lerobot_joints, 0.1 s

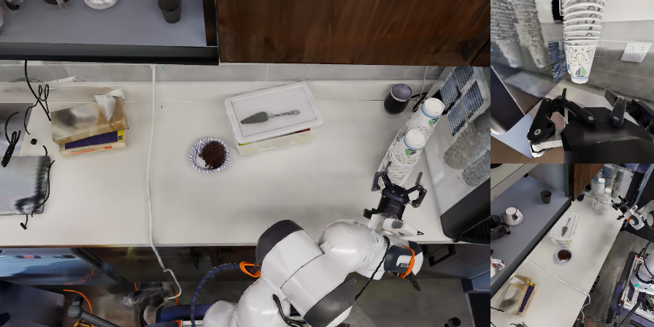R joints -29 10 -29 -141 151 99 -161, 465 -474 283, 88 -41 24, 42 91 1, 88. Camera -71 17 1384, 45 -1 -89, -2 -100 0
{"j1.pos": -28.7, "j2.pos": 10.2, "j3.pos": -29.2, "j4.pos": -140.6, "j5.pos": 150.5, "j6.pos": 98.8, "j7.pos": -161.4, "grip.pos": 100}

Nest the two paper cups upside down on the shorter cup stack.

{"j1.pos": -28.9, "j2.pos": 10.7, "j3.pos": -28.9, "j4.pos": -140.2, "j5.pos": 150.7, "j6.pos": 98.8, "j7.pos": -161.2, "grip.pos": 100}
